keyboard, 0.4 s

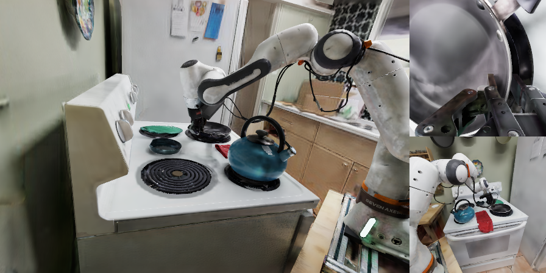R 16 304 919, 22 91 35, -46 42 -78, 25. Camera 320, 4 32 95, 99 -13 0

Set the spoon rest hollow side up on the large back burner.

> x1
